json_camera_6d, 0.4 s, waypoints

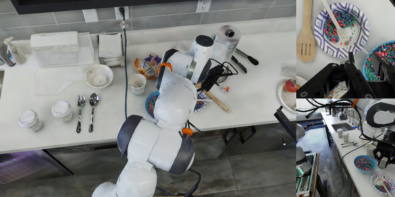R 205 -47 1263, -1 49 87, -62 68 -38, 35. Camera 1268, 1 -46 -89
{"arm": {"position": [0.205, -0.047, 1.263], "rotation": [0.782, 0.547, -0.300, -0.624, 0.681, -0.385], "gripper": 0.035}}

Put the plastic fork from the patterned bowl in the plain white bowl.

{"arm": {"position": [0.321, -0.025, 1.313], "rotation": [0.969, 0.223, -0.104, -0.246, 0.861, -0.445], "gripper": 0.035}}
